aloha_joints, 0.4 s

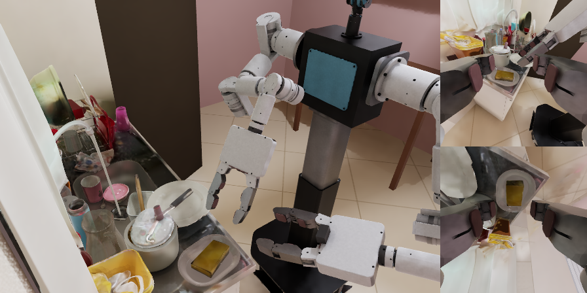R joints 163 -112 16 75 35 -94 63, 602 92 165, 54 19 -82, -34 94 0, 91. L joints -101 -67 75 -108 -91 86 44, 569 271 238, 39 -88 -28, -89 -44 13, 101. Torso joints 333. Base. Camera 1033 711 945, -46 -68 -56, -83 56 0
[-1.767, -1.167, 1.301, -1.883, -1.580, 1.507, 0.761, 0.99, 2.839, -1.955, 0.286, 1.303, 0.602, -1.634, 1.101, 0.90, 0.333, 0.000, 0.000, 0.000]

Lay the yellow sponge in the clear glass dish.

[-1.767, -1.167, 1.301, -1.883, -1.580, 1.507, 0.761, 0.99, 2.839, -1.962, 0.304, 1.325, 0.601, -1.664, 1.099, 0.90, 0.333, 0.000, 0.000, 0.000]
